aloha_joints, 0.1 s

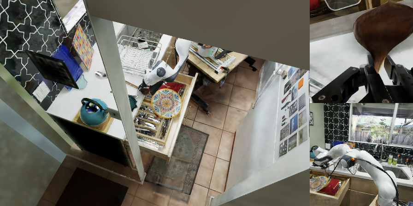R joints 16 53 -14 -58 -23 120 94, 832 -7 261, 23 -50 -83, 96 26 12, 24. Camera 1392 833 1693, -34 -39 -86, -75 66 -1
[0.271, 0.931, -0.253, -1.011, -0.397, 2.100, 1.648, 0.28]

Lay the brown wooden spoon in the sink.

[0.333, 0.785, -0.248, -1.223, -0.407, 2.135, 1.685, 0.00]
